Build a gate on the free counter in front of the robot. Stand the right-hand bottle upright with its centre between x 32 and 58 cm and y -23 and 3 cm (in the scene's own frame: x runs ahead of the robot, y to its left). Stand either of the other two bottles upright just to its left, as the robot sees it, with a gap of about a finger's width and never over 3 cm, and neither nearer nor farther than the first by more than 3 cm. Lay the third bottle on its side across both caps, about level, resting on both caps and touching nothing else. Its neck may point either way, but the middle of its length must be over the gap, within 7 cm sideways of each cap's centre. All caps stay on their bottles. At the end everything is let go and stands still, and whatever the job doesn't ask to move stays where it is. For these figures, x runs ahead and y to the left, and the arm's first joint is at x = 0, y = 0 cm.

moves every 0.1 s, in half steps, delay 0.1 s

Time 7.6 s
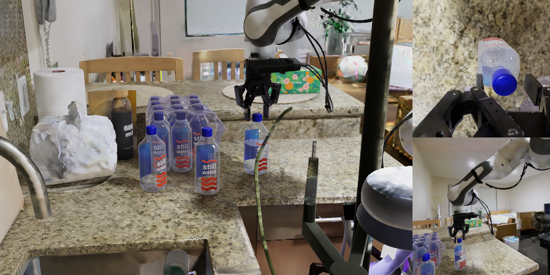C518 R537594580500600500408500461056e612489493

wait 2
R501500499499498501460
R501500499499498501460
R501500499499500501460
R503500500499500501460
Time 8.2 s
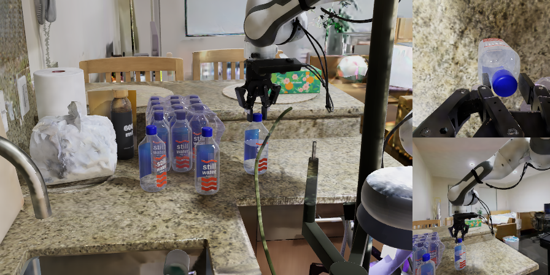C518 R537594580500600500408500460031e612489493

R501498499499500501469
R501498499499500501471
R501492499499502501471
R501484499500502500471
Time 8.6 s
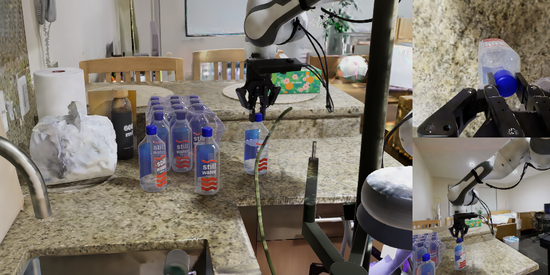C518 R538594580500600500408500460030e612489493

R508468500
R514452500
R542444503500498500490
R566440504
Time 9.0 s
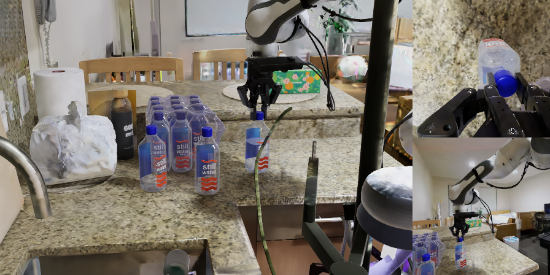C518 R540591580500600500408500460030e614489491

R558452504
R569468501
R575480498
R586488498499498499490
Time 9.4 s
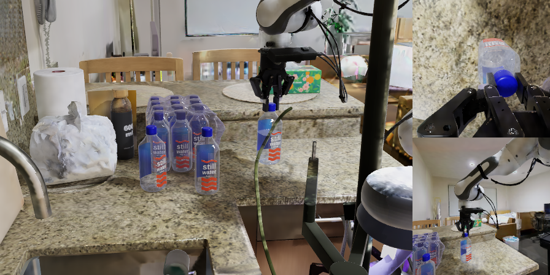C518 R550587581500600500409500460030e617488486

R566488498
R568486500
R572484498499498501490
R583486501
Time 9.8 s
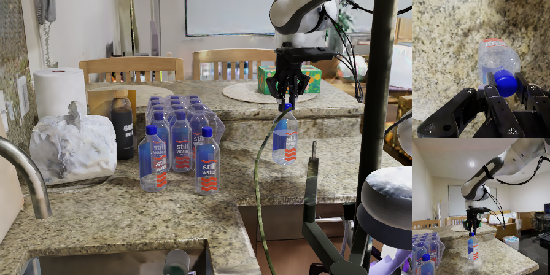C518 R561587582500600500409500459030e621487483

R566484501
R569484501501498501490
R572484501
R583486501500496500490
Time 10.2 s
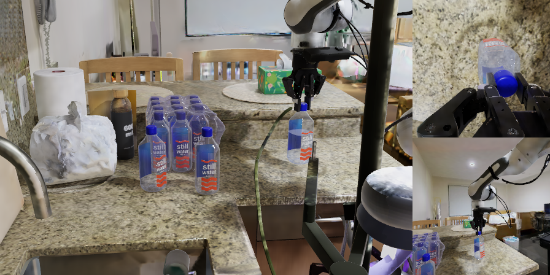C518 R573587583500600499409500458030e623487479

R565486503
R569484504
R575484504
R588484505501496499490
